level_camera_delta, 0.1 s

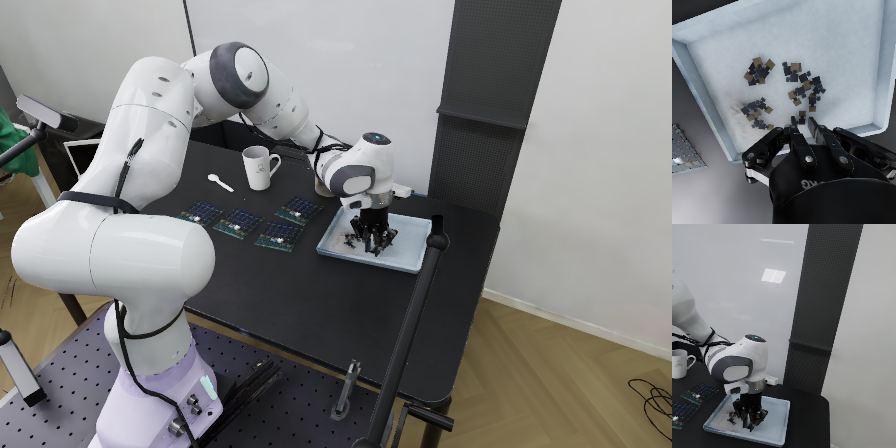R 89 846 927, 0 100 -1, 85 -1 -53, 26. Camera 862, -1 63 78, 100 1 0

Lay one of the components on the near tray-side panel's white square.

R500500505501500500474
